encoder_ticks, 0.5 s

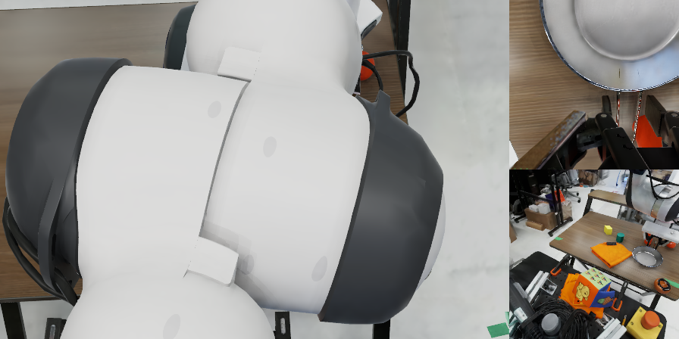R joints -15 43 2 -106 0 159 -13, 658 -145 30, 17 -1 -98, 2 100 0, 38. Camera 88 -87 930, 47 0 -88, 1 -100 0
1878,2541,2071,840,2049,3861,1905,38

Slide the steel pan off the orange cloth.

1878,2544,2071,843,2048,3864,1907,0
